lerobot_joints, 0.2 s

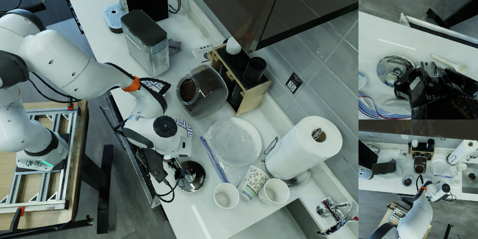R joints 29 18 -39 -130 19 143 -64, 518 -105 22, -2 -1 -100, -62 79 0, 28. Camera 544 -410 988, 3 46 -89, 100 -6 0
{"j1.pos": 28.6, "j2.pos": 18.3, "j3.pos": -39.3, "j4.pos": -130.3, "j5.pos": 19.3, "j6.pos": 143.2, "j7.pos": -63.9, "grip.pos": 33}

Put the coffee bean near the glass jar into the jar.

{"j1.pos": 27.2, "j2.pos": 19.8, "j3.pos": -37.6, "j4.pos": -130.4, "j5.pos": 22.3, "j6.pos": 145.2, "j7.pos": -65.5, "grip.pos": 33}
